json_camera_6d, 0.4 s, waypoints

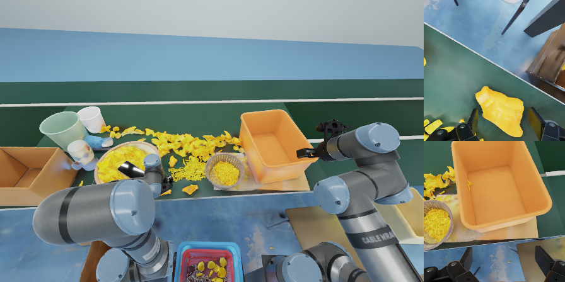R 403 64 717, -1 24 97, 100 4 0, 88. L -291 295 1034, -4 66 75, -81 42 -41, 73. Camera 995, 3 -66 -75
{"right": {"position": [0.403, 0.064, 0.717], "rotation": [0.040, -0.970, 0.239, 0.999, 0.040, -0.001], "gripper": 0.088}, "left": {"position": [-0.291, 0.295, 1.034], "rotation": [0.581, 0.628, -0.517, -0.813, 0.416, -0.408], "gripper": 0.073}}

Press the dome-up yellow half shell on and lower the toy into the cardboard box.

{"right": {"position": [0.403, 0.064, 0.717], "rotation": [0.040, -0.970, 0.239, 0.999, 0.040, -0.001], "gripper": 0.088}, "left": {"position": [-0.291, 0.296, 1.036], "rotation": [0.585, 0.620, -0.523, -0.810, 0.419, -0.411], "gripper": 0.018}}
